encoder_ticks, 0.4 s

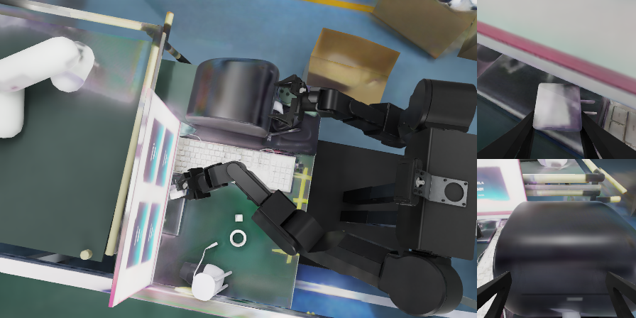R joints 9 5 -4 -130 -7 -1 53, 373 -233 203, 92 0 -38, -1 -100 -2, 99. L joints 41 9 -40 46 32 61 -22, 620 86 53, 72 36 -59, 46 -89 1, 45. Camera 424 126 1260, 2 -15 -99, -98 -19 1
2154,2107,2001,574,1964,2036,2652,99,2514,2149,1588,2570,2417,2742,1796,45

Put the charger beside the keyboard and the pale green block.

2154,2107,2001,574,1964,2036,2652,99,2509,2145,1585,2575,2410,2747,1800,0
